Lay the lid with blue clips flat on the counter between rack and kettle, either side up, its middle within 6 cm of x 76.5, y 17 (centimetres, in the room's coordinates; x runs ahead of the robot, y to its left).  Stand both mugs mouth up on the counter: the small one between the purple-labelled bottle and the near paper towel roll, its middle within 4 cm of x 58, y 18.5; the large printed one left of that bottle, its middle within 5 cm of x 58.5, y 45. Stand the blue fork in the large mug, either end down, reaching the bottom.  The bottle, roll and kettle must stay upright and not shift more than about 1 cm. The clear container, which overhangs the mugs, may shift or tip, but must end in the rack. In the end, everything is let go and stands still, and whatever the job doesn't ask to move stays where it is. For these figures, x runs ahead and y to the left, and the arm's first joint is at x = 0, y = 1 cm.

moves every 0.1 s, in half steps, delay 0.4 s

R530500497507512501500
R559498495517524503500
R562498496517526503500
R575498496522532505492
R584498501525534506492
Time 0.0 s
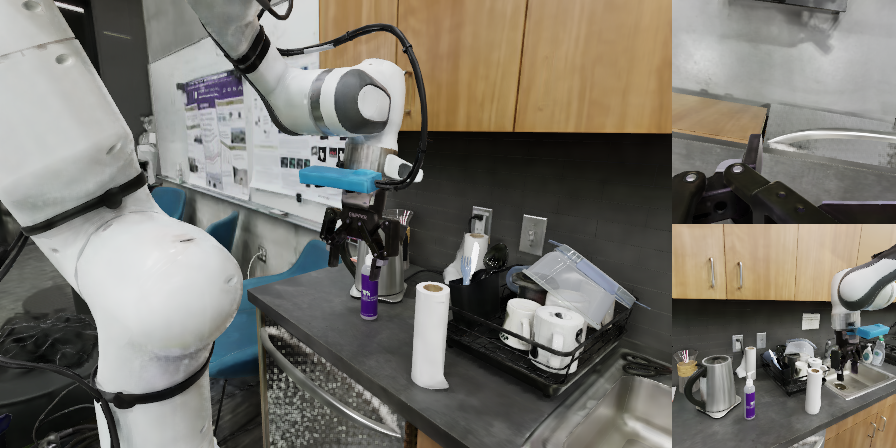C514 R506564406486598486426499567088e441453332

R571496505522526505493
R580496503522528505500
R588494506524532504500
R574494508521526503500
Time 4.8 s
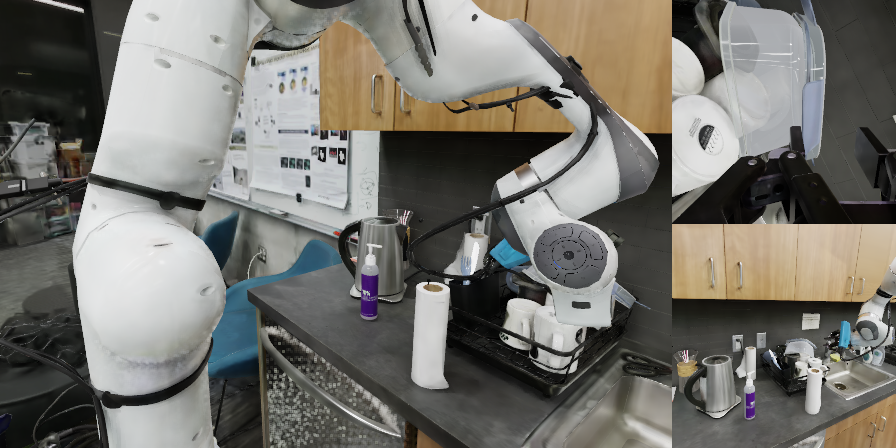C514 R612562417557532576560421488040e489464359

R513500500
R511500499
R506502499
hold
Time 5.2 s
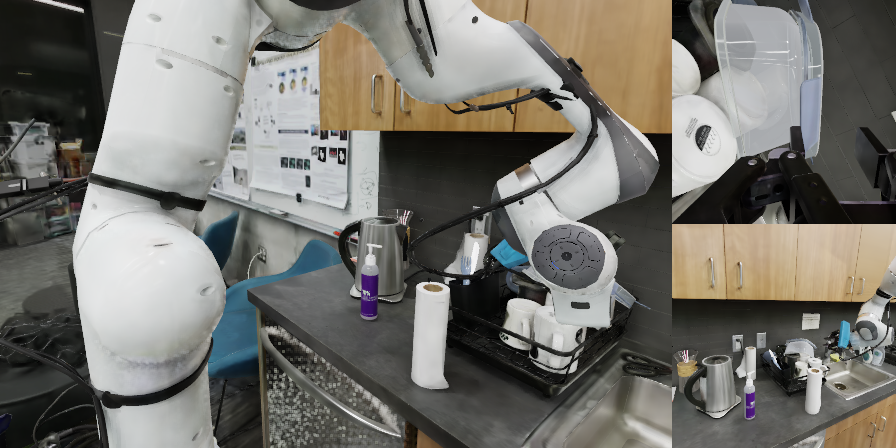C514 R613562417558531575560421486040e490464360

hold
hold
hold
hold
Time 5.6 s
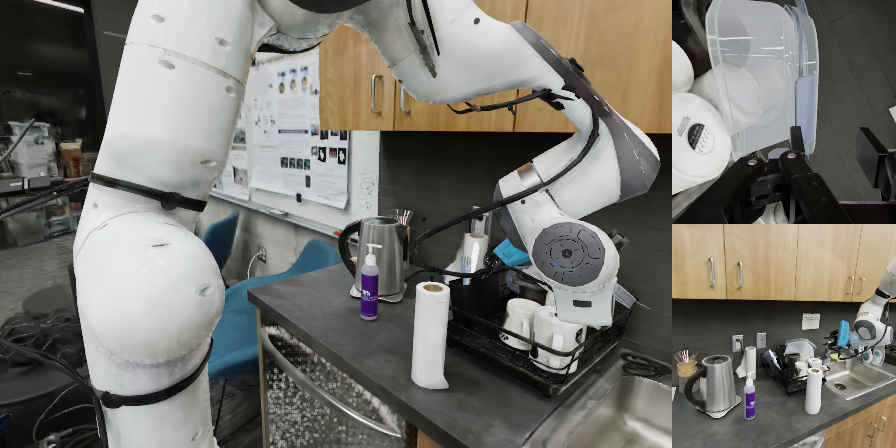C514 R615562417559532575560421486040e490465360

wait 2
R513510514503494497500
R530522528505488496500
R543532542507484492500
R553544548508480494500
R551544554506482495500
R548540557503486497500
R532526547502490499500
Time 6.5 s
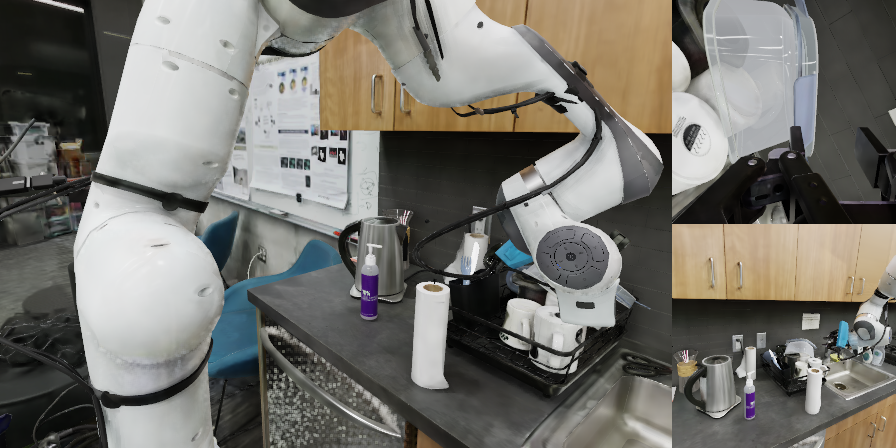C514 R617563419558530576559421486040e492466361

R527514545502492499500
R525508539503494501500
R522506534
R520508530
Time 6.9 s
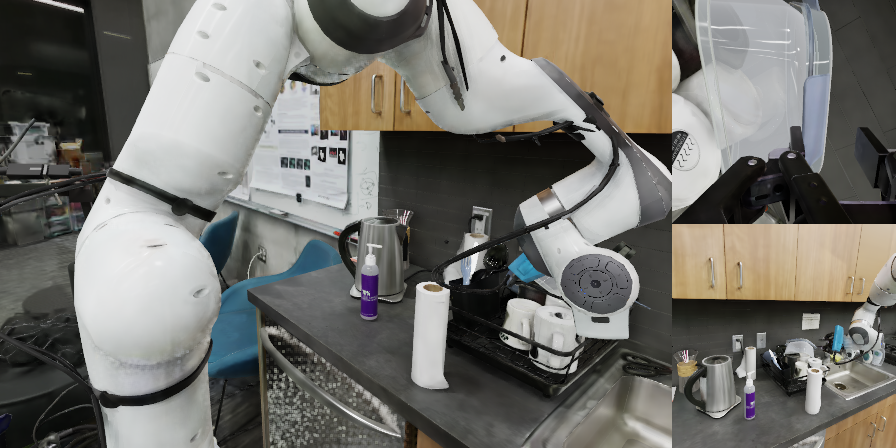C514 R623568425555527579558419488040e500473365

R519510527
R517510523
R513508518
R512506517
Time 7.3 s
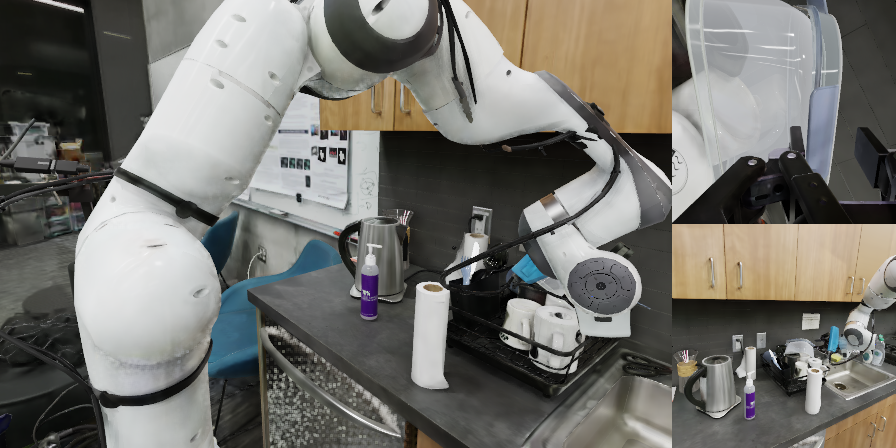C514 R626570430553526581557418489040e503477367

R513506518
R513506518
R510506517
R508506512
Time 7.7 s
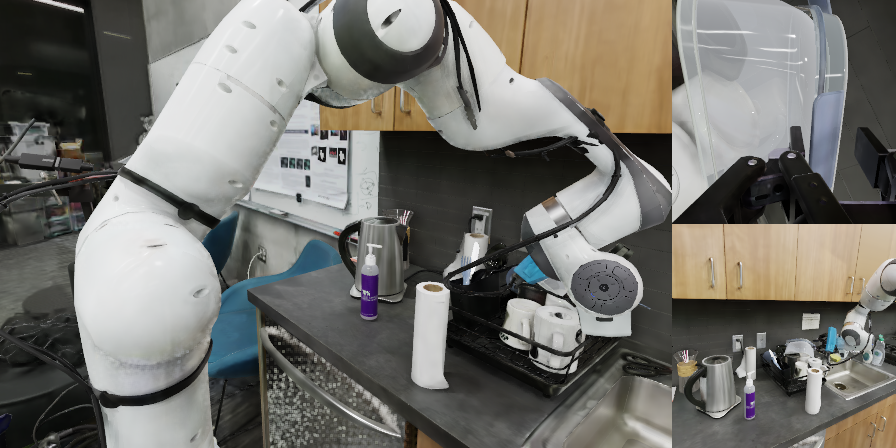C514 R628571433552526581557418489040e505479369

R504504509
R503504507
R502502508
R501502506
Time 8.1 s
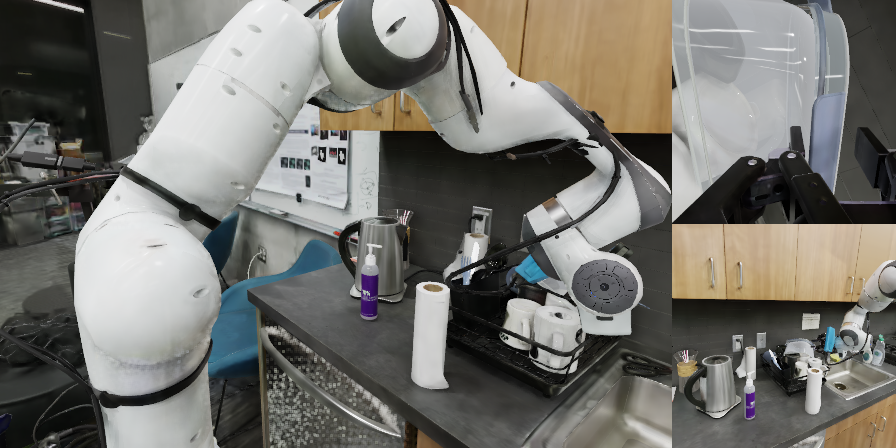C514 R630571435552526581557418489040e506480369

R500502504
hold
hold
hold
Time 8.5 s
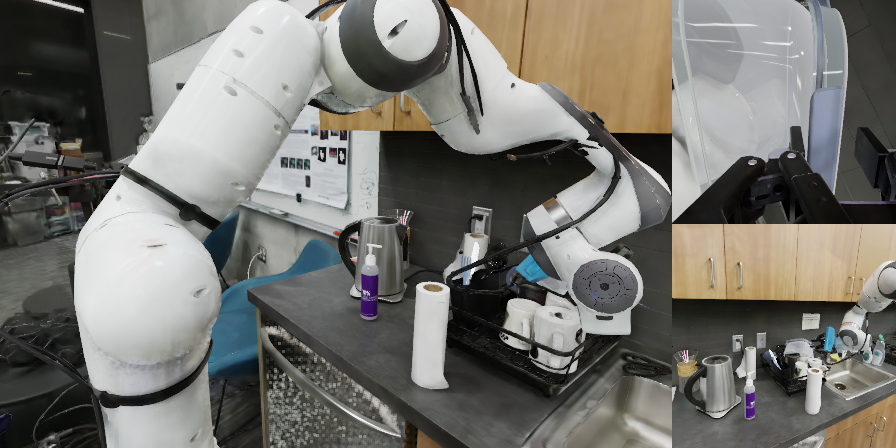C514 R630571436552526581558419488040e506481370

hold
hold
hold
hold
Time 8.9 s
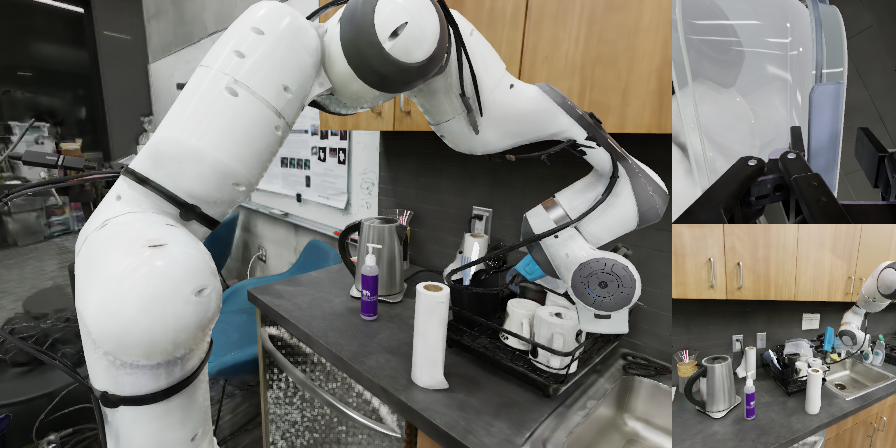C514 R630572436552526581558420488040e506481370

hold
R500502504
R504502509
R504502509
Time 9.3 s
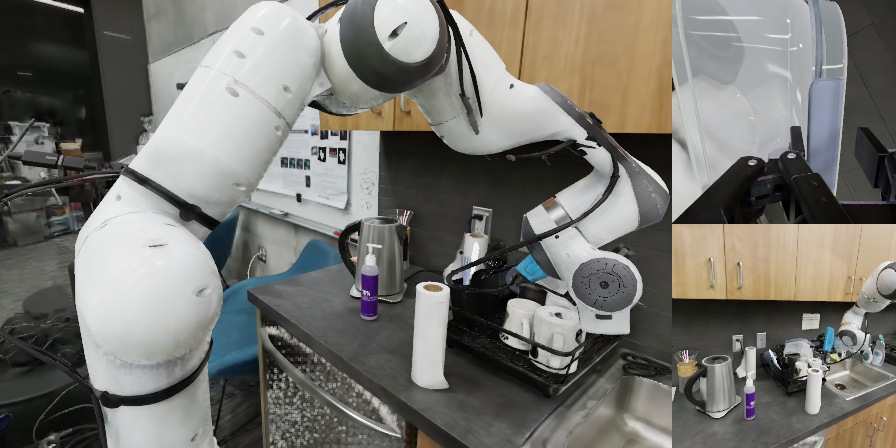C514 R630572436552526581558420488040e506481371

R503502507
R502504504
R501504502
R501504502
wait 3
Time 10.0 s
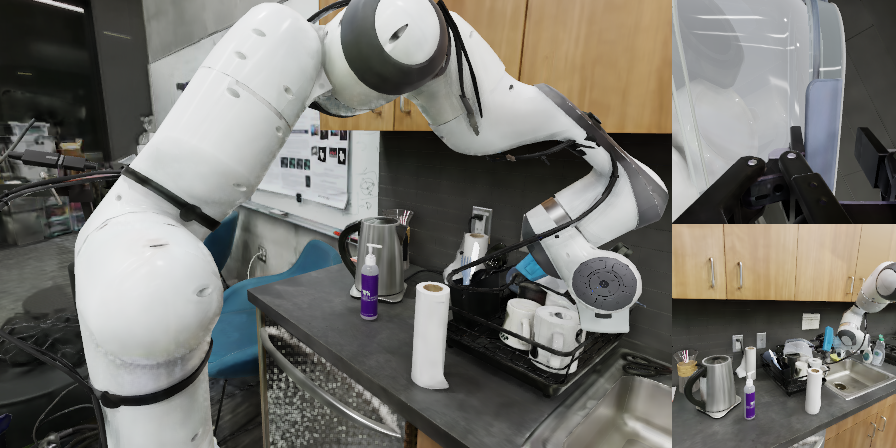C514 R631572437552526581558420489040e506482371

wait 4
R500500500500500500460
R500500500500500500460
R500500500500500500461
R500498500500500500472
R500498500500500500478
R500498500500500500479
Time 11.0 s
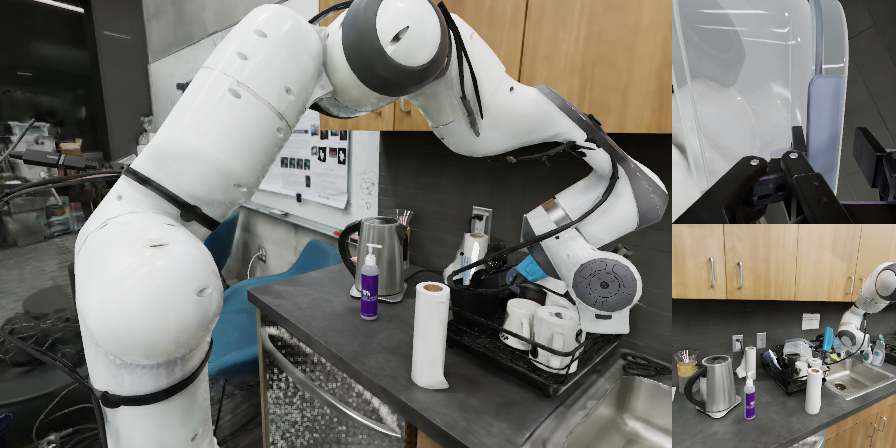C514 R631572437552526581558420489027e507482371

R500498500500500500479
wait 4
R509484496
R519470493
R517450488
R511434482
R488414475
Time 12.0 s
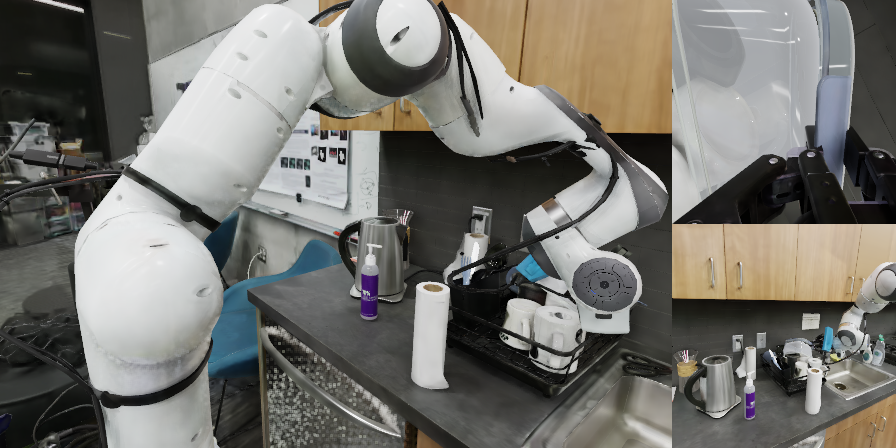C514 R631572437552526581558420489021e507482371

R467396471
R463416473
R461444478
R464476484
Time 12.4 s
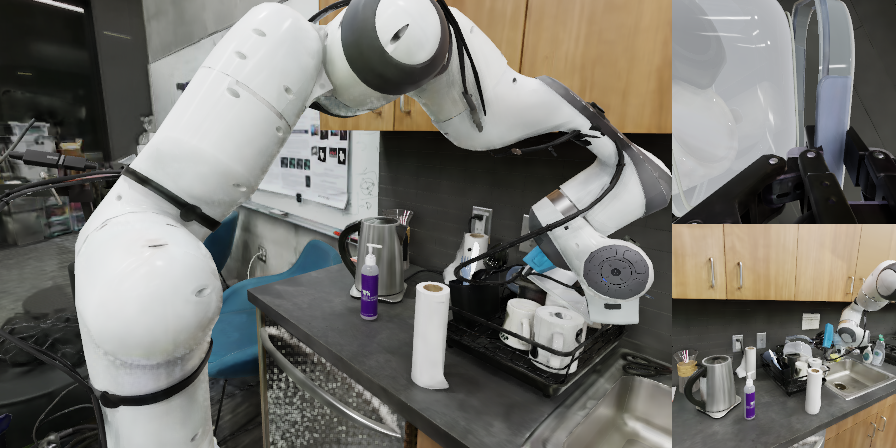C514 R634567436552527581558420489021e506481370

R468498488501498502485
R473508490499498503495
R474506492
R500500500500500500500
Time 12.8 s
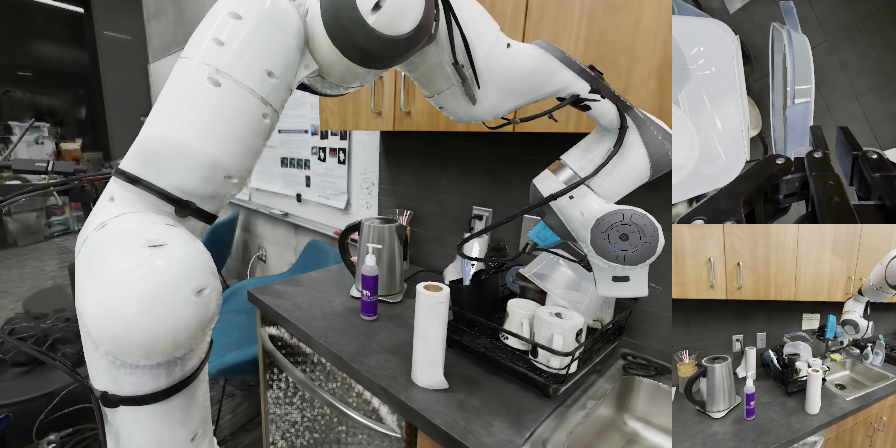C514 R633555434553526581557419488009e502476367

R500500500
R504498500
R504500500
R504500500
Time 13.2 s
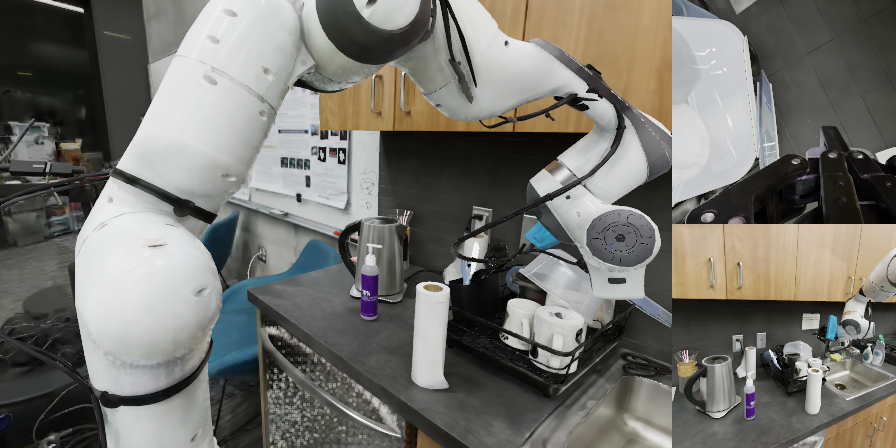C514 R631556433552527581559420489000e501475367

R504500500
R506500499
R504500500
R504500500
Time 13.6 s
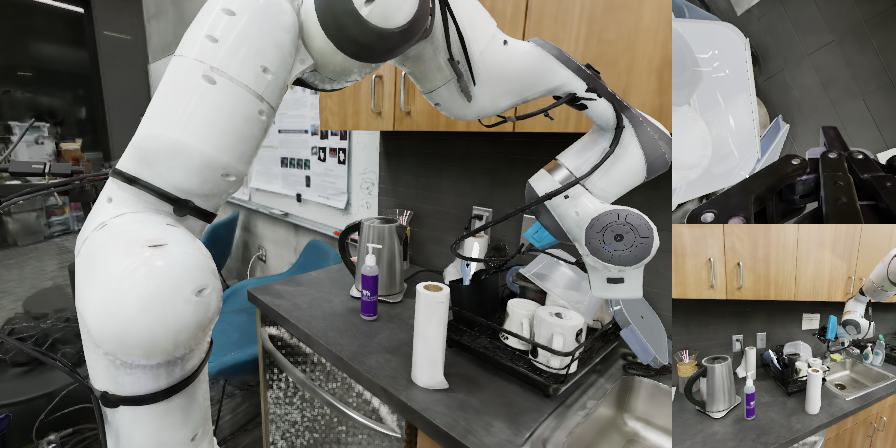C514 R631556434552527581559420489000e501474367

R504500500
R504500500
R510524484502500504514
R519548469503502507512
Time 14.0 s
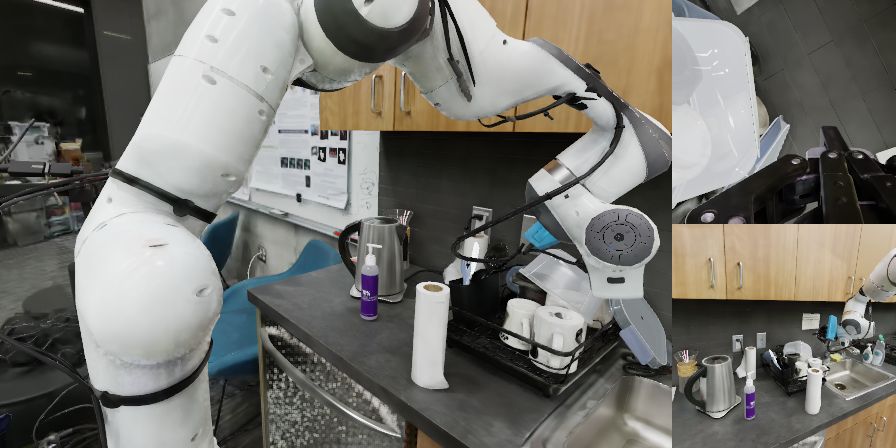C514 R631556433552527581558420489000e501474367

R523564459505502511510
R526576451507502515513
R531580448509502516512
R531574453508502514513
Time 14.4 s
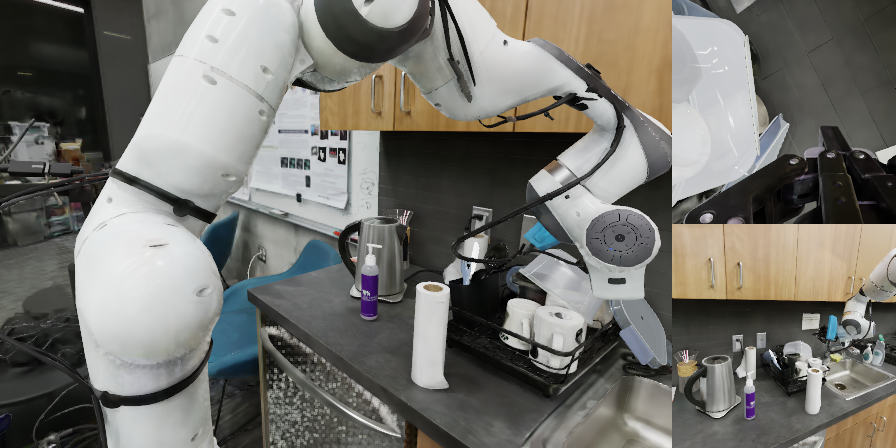C514 R631557432553527581559420489006e501475367

R534574454508502514517
R536574455508502516512
R536570459507502515510
R539574460509502516514
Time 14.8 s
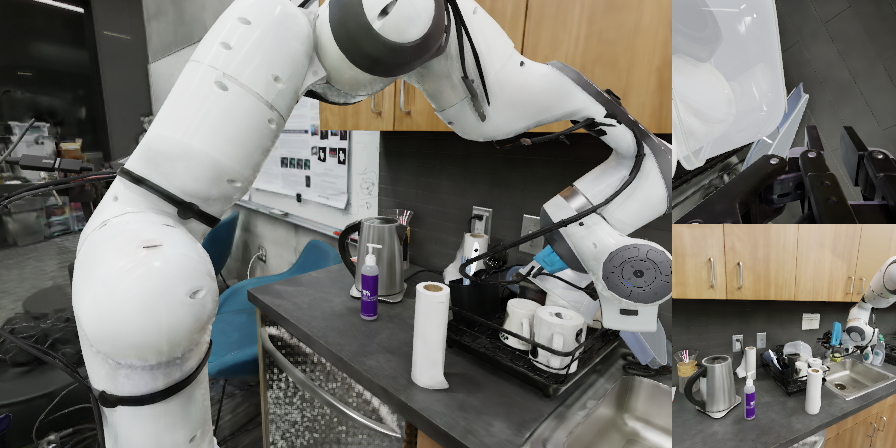C514 R633568425552528580563423487022e506479366

R539578460510500517512
R537572465509500516511
R539574475513498518500
R538570487517496518500
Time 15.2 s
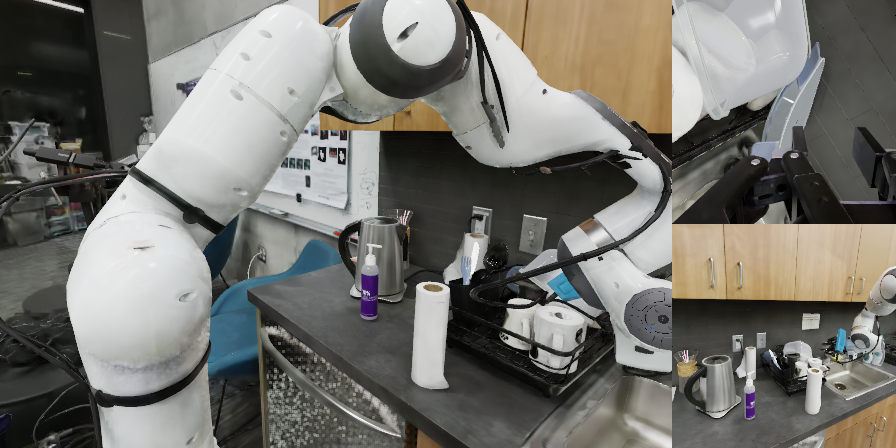C514 R637580416552529580567428483039e512485365

R536566497517494518500
R529552502513494514500
R528544507513494514490
R525534511515494513490
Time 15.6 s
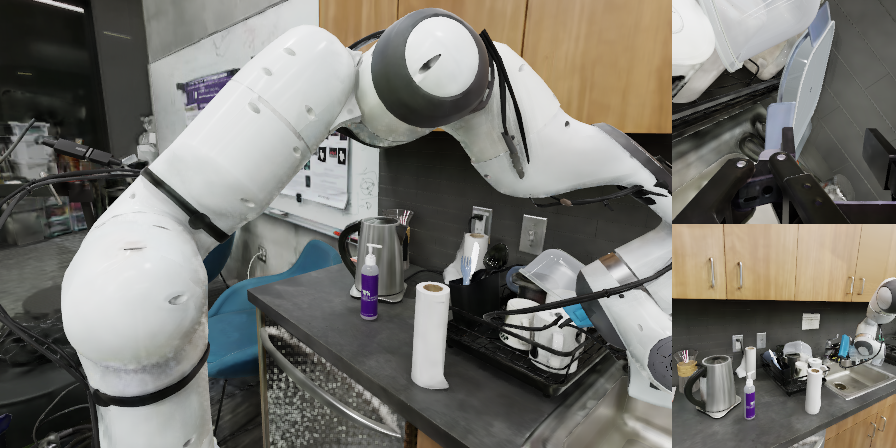C514 R640590411552528581571433478050e518493364

R524530513515494513492
R522528510514494511500
R519526509512494512500
R519524507511496510500
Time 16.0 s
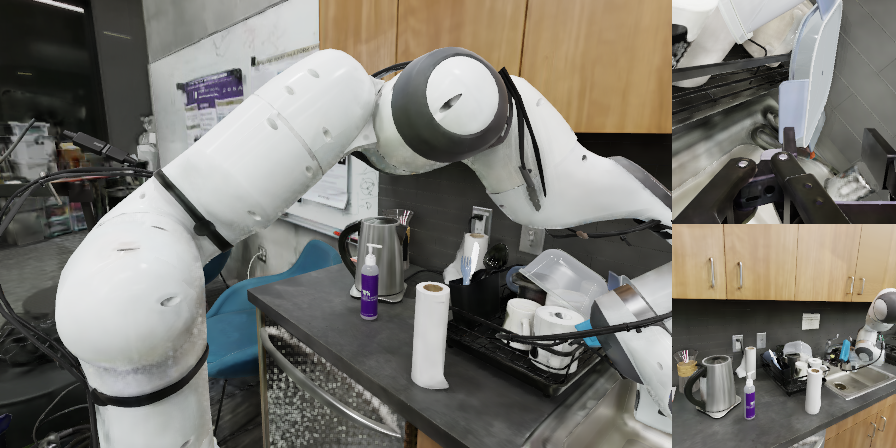C514 R643596410550526583574438475044e522500363

R519522507511496510500
R517522508511496510500
R516518506510496508500
R513512505508496507500
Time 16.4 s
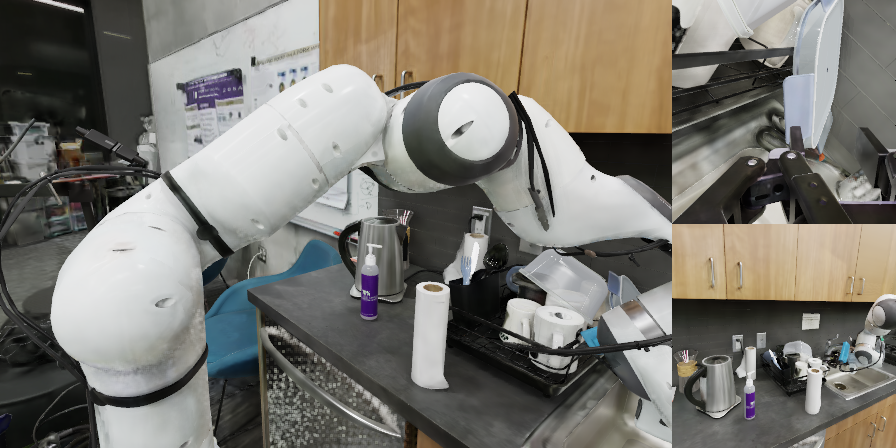C514 R644600411548524584577442473040e524505362

R512508503505496506500
R510502502505496506500
R507500501504496505500
R507502501504496505500
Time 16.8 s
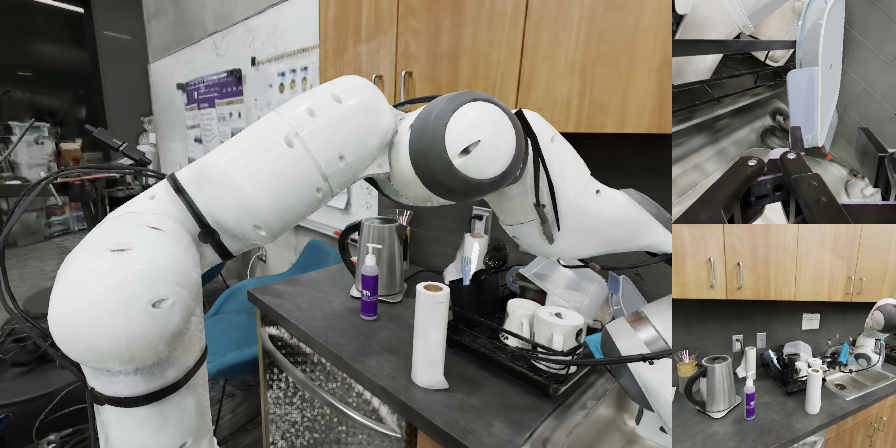C514 R645602412547522585578445471040e526508361

R506502499504496505500
R504504498
R503504501
hold
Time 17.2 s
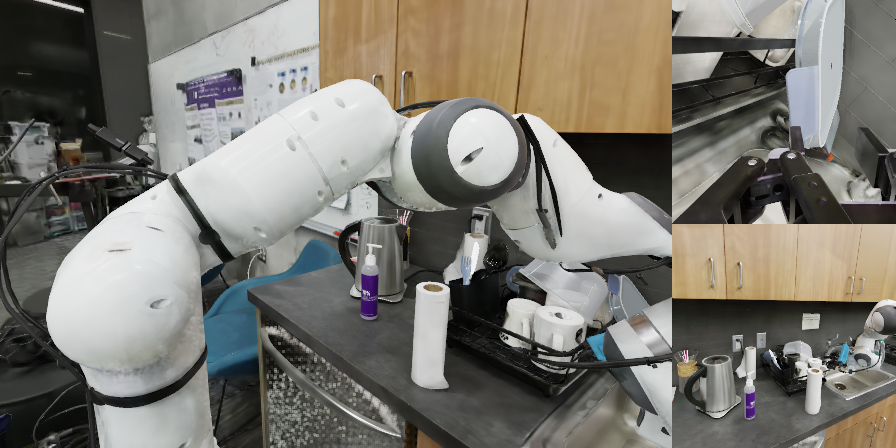C514 R646603413546522586579446471040e526510361

R498500505
R497498503
hold
hold
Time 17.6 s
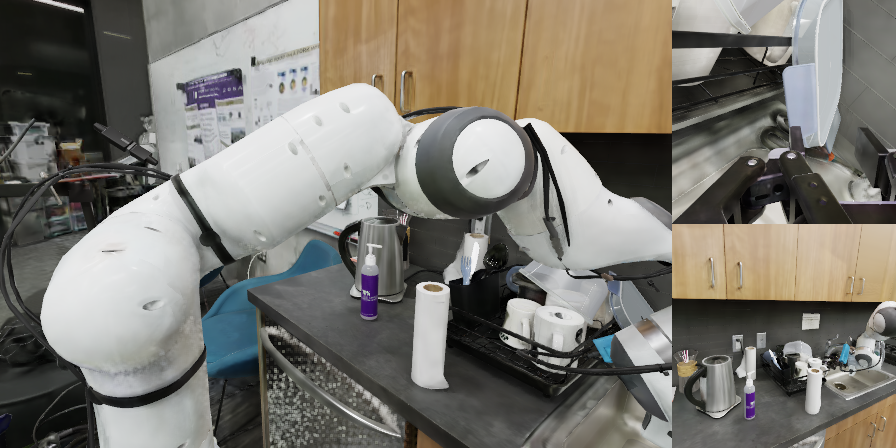C514 R647603412545521587580448471040e527512359

hold
R507502519497500497500
R517504541496500495500
R525508559494500496505
R534514568493502494505
R537522567494504496500
R541526560495504498500
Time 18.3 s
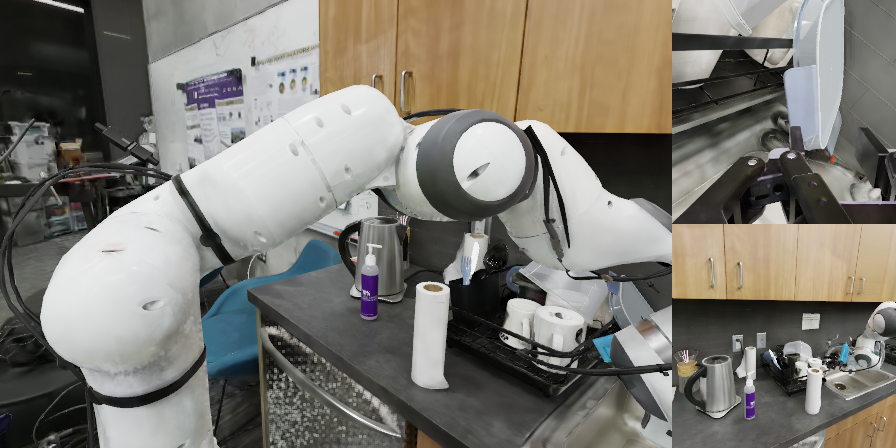C514 R647603413544520587580448471040e527512359

R535522539497506499500
R537522532498506501500
R534518526500506500500
R533516524500506500500
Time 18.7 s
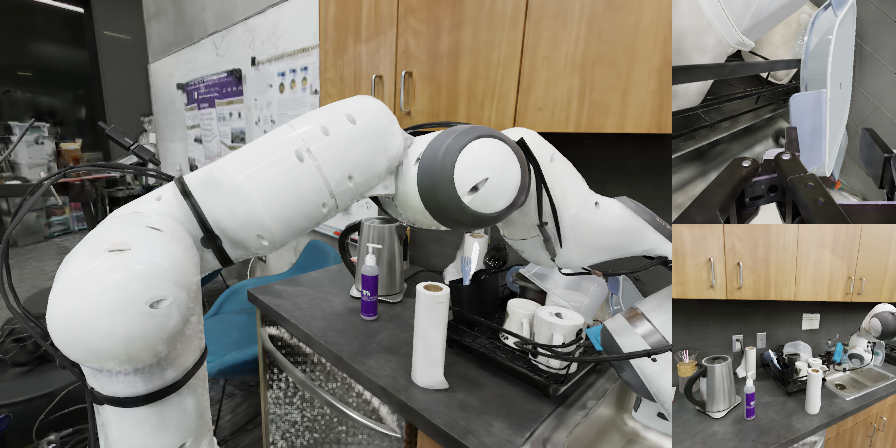C514 R649603423543521588580445474045e527516363

R530516526499506498500
R526516523497506499500
R523514522497506499500
R523512520498506501500
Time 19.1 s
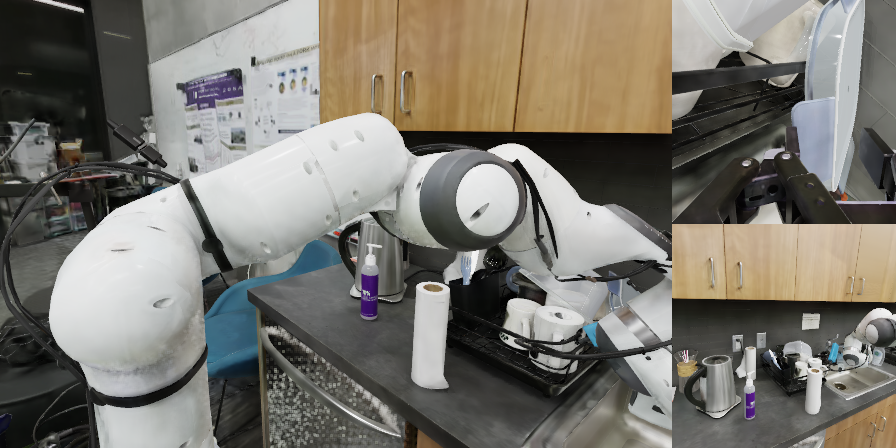C514 R653605429543521588580445474045e528522364

R522512519498506501500
R522512519498506501500
R517512514
R515512509
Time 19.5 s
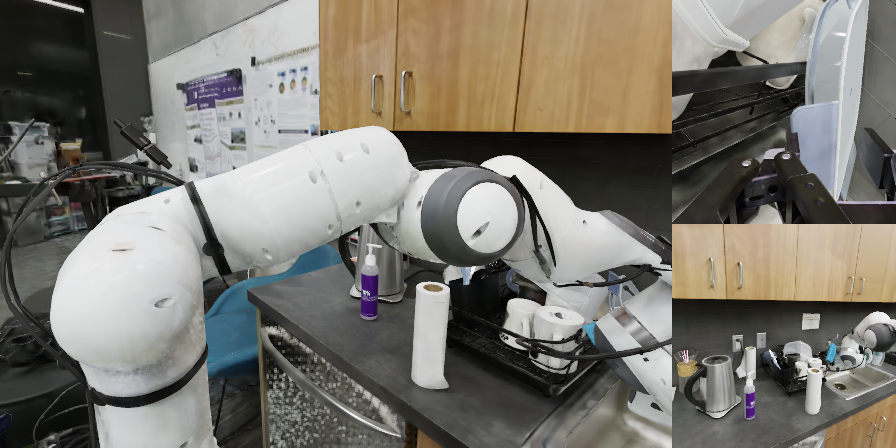C514 R654606431543521588579445474045e528526365

R513510505
R512508501
R510508502
R509508500
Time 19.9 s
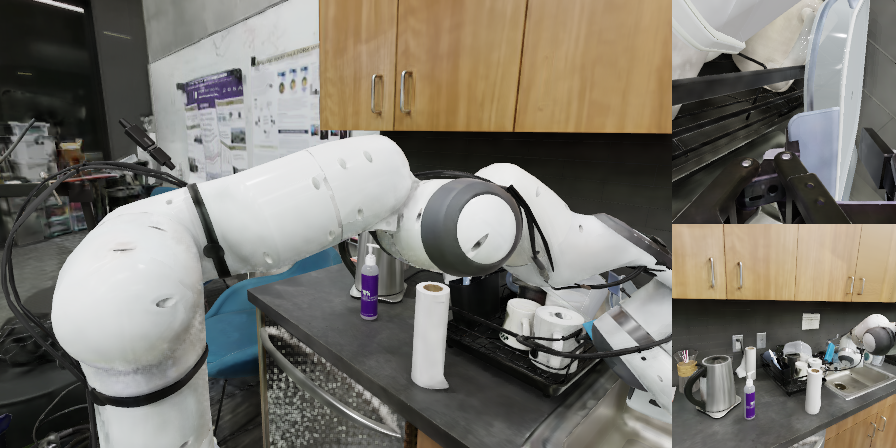C514 R656606433543521588580445474045e528529366

R508506503
R506504504
R503502503
hold
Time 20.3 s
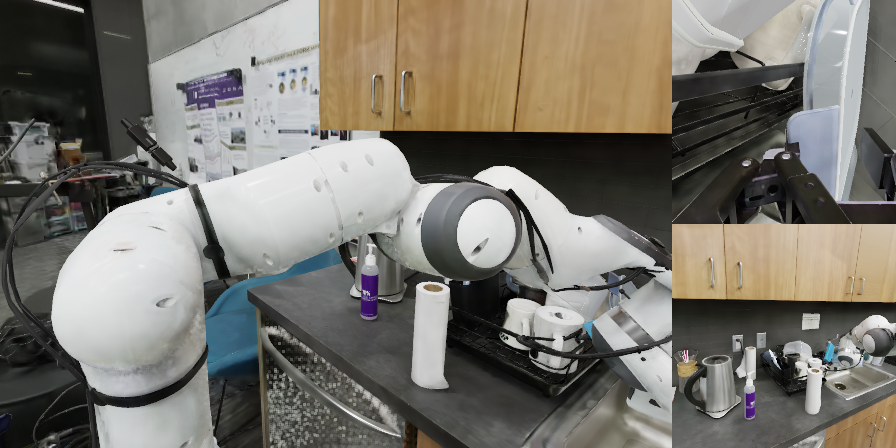C514 R657606434544521587579445474045e528530366

hold
hold
hold
hold
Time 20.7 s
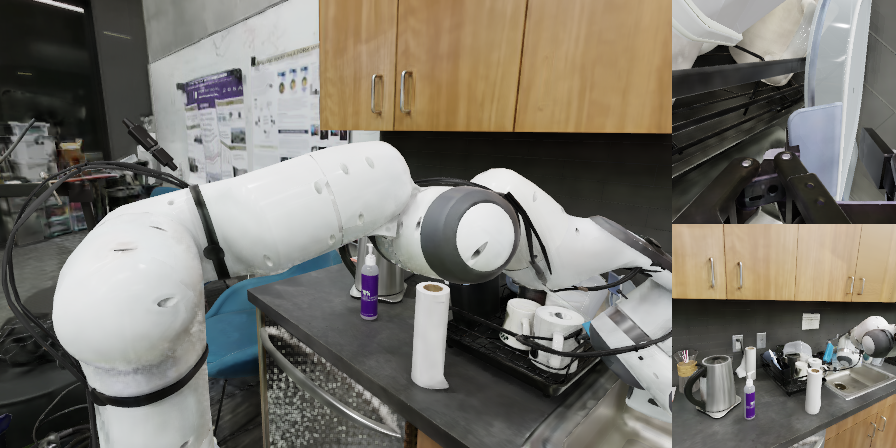C514 R657607434545522587579445473045e528531366

hold
hold
R499500498499500498460
R499500498499500498460
R499500498499500498460
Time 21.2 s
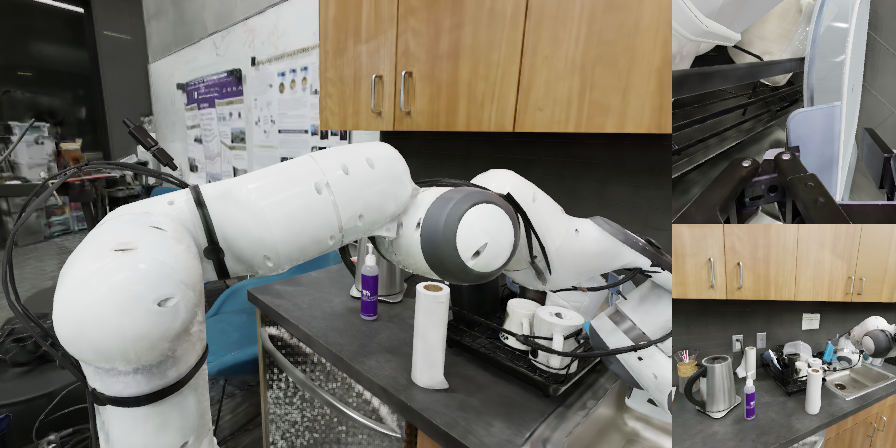C514 R657607434545522586579445473045e528531366

R499500498499500498467
R497500499499500498472
R496502502499498498473
R496502502499498498473
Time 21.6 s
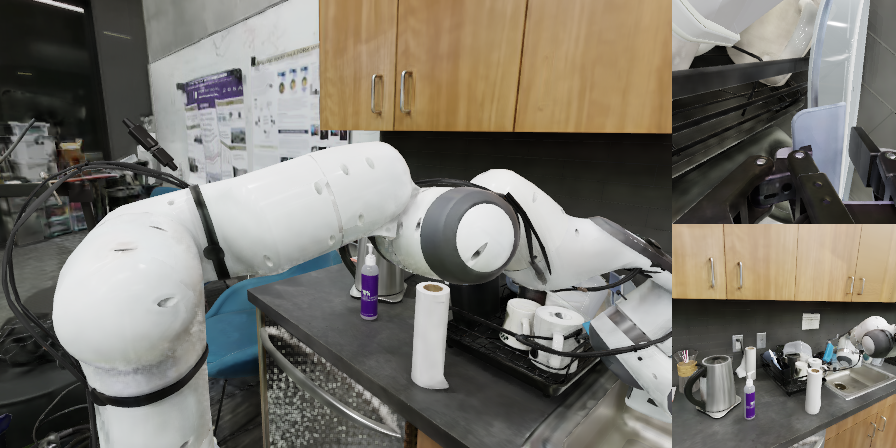C514 R658607434545522586579445472030e528531366

R496502502
R496502502
R496502502
R495502503
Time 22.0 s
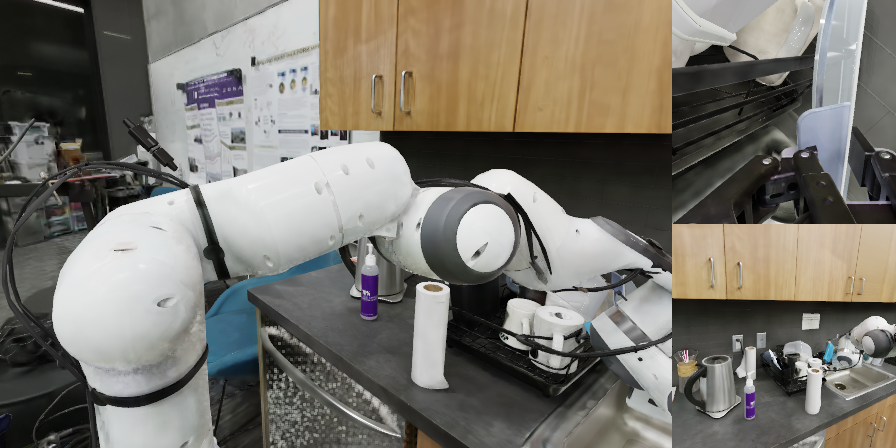C514 R658607434546521586579445472027e528531366

R497484488
R499468474
R497444460
R491424447
R476400434500498504475
R463380425500496504476
R462402441501496506477
